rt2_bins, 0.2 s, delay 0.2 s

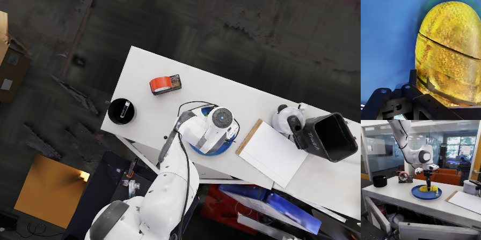R 589 -144 20, 3 -8 -100, 87 50 -2, 74. Camera 487 -8 1003, 4 2 -100, 44 -90 0

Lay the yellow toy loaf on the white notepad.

0 128 116 162 130 131 149 156
